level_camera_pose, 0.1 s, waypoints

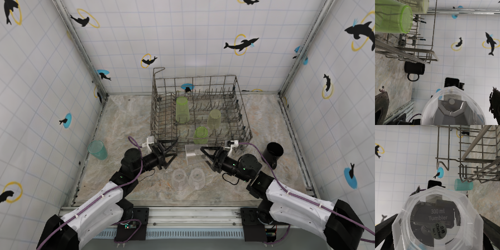R 54 724 367, -86 5 52, 9 99 6, 70. L -69 742 396, 83 12 55, 8 -99 8, 95. Camera 971, -1 82 57, 100 2 0
R514681342414505552509599506070 L483685349583512555508401508095

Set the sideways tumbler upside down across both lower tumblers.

R513689336412530537539590520065 L466694348573546551538411525096
